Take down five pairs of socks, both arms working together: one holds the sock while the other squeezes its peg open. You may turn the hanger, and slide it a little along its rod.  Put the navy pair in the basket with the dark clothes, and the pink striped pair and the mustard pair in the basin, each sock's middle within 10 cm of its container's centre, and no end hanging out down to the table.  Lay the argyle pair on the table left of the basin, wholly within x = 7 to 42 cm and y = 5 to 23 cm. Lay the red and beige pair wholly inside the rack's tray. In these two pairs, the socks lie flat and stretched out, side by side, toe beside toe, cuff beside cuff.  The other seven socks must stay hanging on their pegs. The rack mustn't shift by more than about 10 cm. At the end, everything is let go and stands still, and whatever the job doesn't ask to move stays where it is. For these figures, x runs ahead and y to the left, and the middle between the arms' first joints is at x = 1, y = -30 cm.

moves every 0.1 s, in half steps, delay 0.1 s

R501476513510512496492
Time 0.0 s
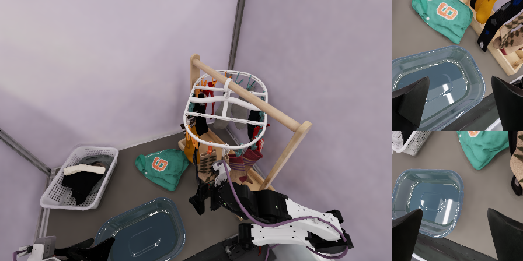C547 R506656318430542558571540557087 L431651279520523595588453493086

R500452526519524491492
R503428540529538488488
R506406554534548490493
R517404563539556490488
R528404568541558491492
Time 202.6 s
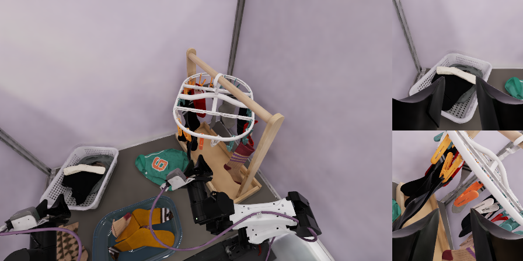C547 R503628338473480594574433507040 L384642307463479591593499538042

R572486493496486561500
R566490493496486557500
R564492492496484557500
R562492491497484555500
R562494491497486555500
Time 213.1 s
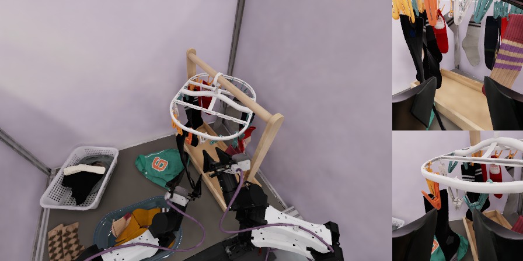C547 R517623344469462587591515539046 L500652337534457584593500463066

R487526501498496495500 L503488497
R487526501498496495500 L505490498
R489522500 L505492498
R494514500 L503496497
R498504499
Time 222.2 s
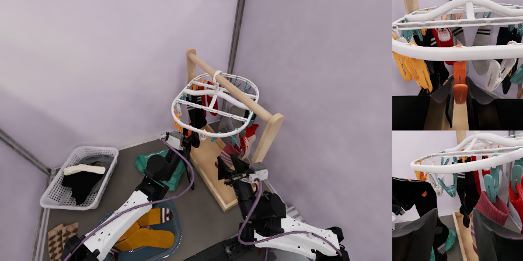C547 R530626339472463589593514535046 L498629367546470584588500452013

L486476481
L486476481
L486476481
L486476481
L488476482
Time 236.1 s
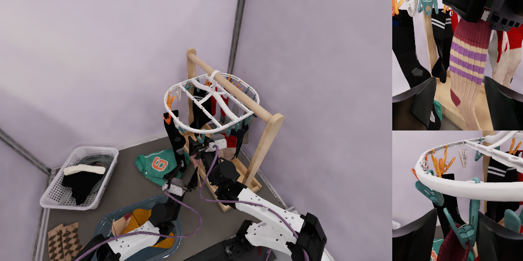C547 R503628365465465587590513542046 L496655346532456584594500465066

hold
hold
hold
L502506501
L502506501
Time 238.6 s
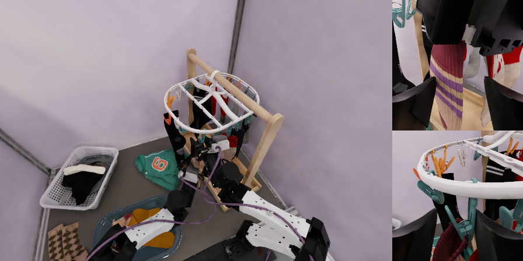C547 R505626363465465587590514542046 L509651357530454583594500466066

R500488500 L495528528497496503500
L493526523497496503500
L493522523
L493522523
L493522523497496503460
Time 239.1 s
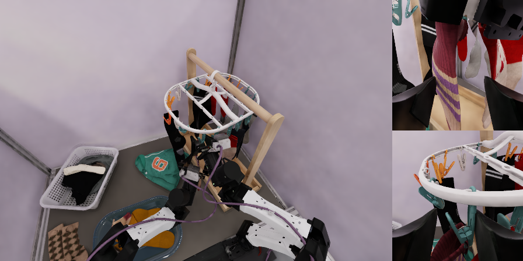C547 R505625363465464587590514542046 L509652359530454584594500466066

L492522518497496503460
L495516511497498503460
L500506504498500499472
L500498500500500500477
L503496499501502498491
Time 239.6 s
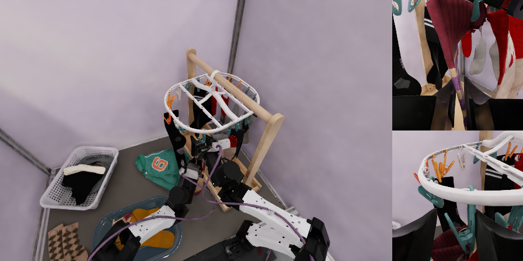C547 R505625363466465587590513541046 L507655362528456585595501469007

R496502498 L509494493
R496500498 L507494494
R496500498 L505494493
R496500498 L505494493
L504494495
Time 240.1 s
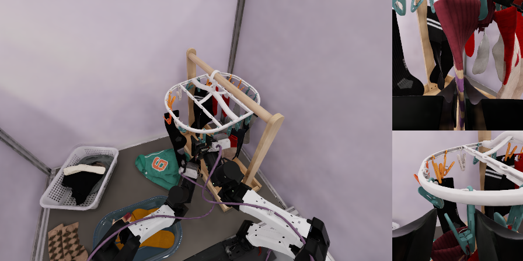C547 R506625363466465587590513541046 L506655362528456585595501469004

L504496491
L500498485
L500502480
L500502480
L499502482
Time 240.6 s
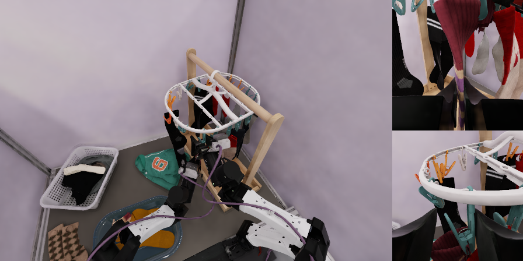C547 R505625363465464587590513542046 L506655362528456585595500469004

L501500483
L500500485
L500500485
L500500485
L499500487
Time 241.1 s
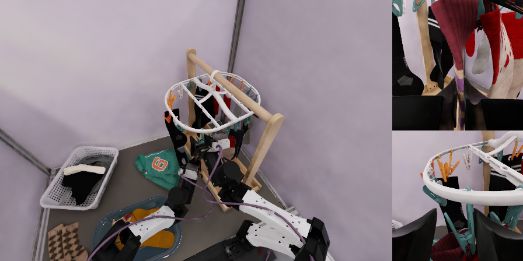C547 R504625363464464586589513543046 L507656361529456585595500468004

R506502502 L494496493
R506502502 L493492497
R506502502 L494490500
R504502502 L496492500
R504502502 L496496500
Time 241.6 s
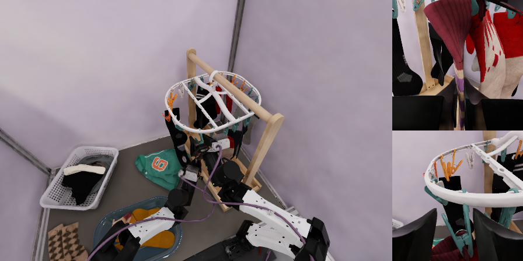C547 R504625363463464586589513543046 L507656359530456585594500467004

R504502502 L496498500
R506502502 L497498501
R506502502 L497498501
R504502502 L497498501
L497498501
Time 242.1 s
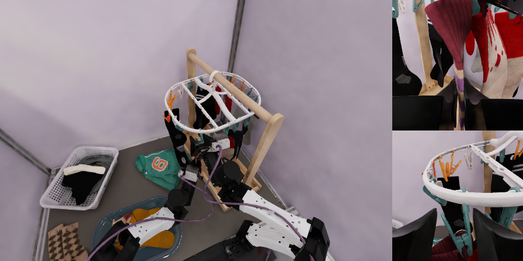C547 R504625363464464586589514543046 L507656359529456585594500467004

hold
hold
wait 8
R498506499
R496510498
R496510498
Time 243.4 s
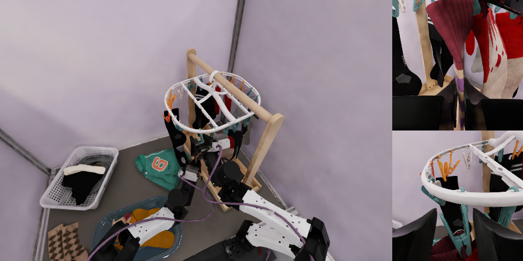C547 R505625363464464586589514542046 L507656360529456585595500468004

R498508499
R496504498500500500466
R496504498500498500466
R496506498498498499475
R486510496496494498493 L504504502
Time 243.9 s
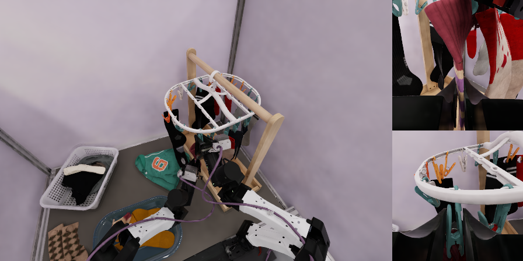C547 R506624363467463587591513540019 L506655359527455585595499469004

R488512497496494498494 L504506502
R488512497496494498494 L504506502
R490512498496496498504 L504506502
R490512498496496498500 L504506502
R490512498 L504506502
R490510498 L504506502
R490510498 L504504502
R490510498 L504504502
R490510498 L504504502
R490510498 L502504501
R490510498 L502504501
R490510498
R490510498
R489506495 L500508500
R488500493 L501514498
R488494488 L499520497
R486490486 L497526497
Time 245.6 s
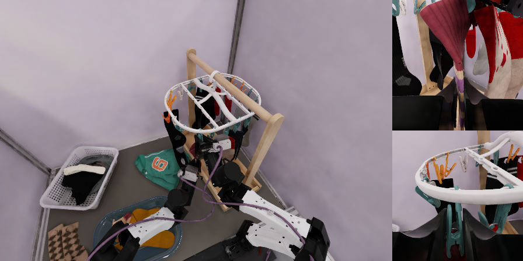C547 R506625363467463587590514540019 L507656359529455585595500468004

R488488488 L487520469
R489490491 L478514443
R493494495 L468502420
R498496499 L472474428508496492496
R500496500 L452452432509494489496
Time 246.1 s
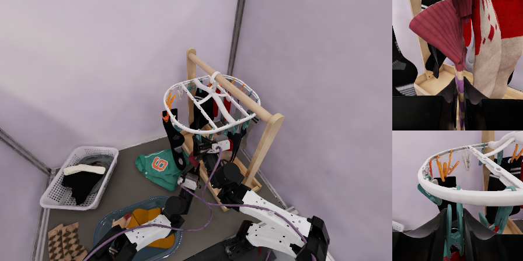C547 R504624361465463586590515542018 L506662349535462586593504464005

R500496500 L435448438507492488496
R500496500 L424460438502492490496
R502496501 L417452448499496491496
R502496501 L414454462494498493496
R504496502 L409466473488500497496
